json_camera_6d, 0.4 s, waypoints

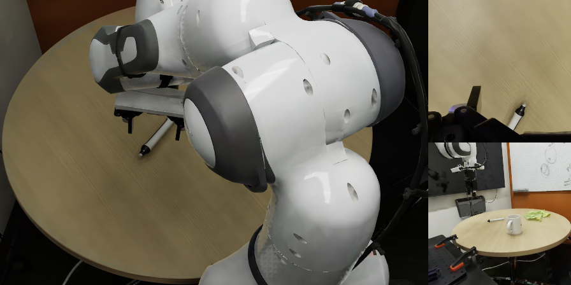R -115 -16 1202, -12 68 72, -99 -14 -3, 88. Camera 1168, 0 -63 -77
{"arm": {"position": [-0.115, -0.016, 1.202], "rotation": [-0.078, 0.717, -0.693, -0.990, -0.137, -0.031], "gripper": 0.088}}

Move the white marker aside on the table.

{"arm": {"position": [-0.133, -0.070, 1.377], "rotation": [-0.496, 0.671, -0.551, -0.868, -0.381, 0.317], "gripper": 0.088}}
